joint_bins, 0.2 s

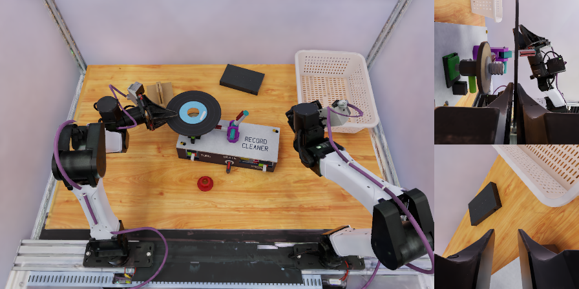R joints 22 75 44 6 37 64, 396 -226 197, 89 -28 -35, -45 -56 -70, 27. L joints 4 112 48 63 70 -90, 394 161 183, 41 -91 -1, 1 -1 100, 3. Camera -171 17 974, 50 1 -87, 1 -100 0

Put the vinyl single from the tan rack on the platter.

128 128 128 128 128 128 83 128 128 128 128 128 128 0
